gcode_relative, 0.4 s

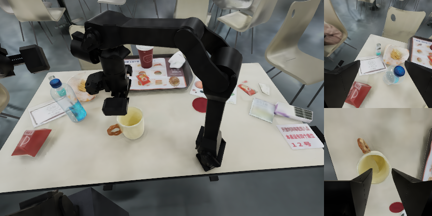R 235 -15 151, 3 2 -100, 93 -35 2, 36. L 359 229 271, 76 0 -65, 1 -100 1, 86. Camera -126 -2 547, 58 -24 -78, -38 -92 0

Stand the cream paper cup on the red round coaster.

T1 G91 G1 X-50.6 Y-6.3 Z4.6 A-0.9 B0.9 C12.4 S36.2
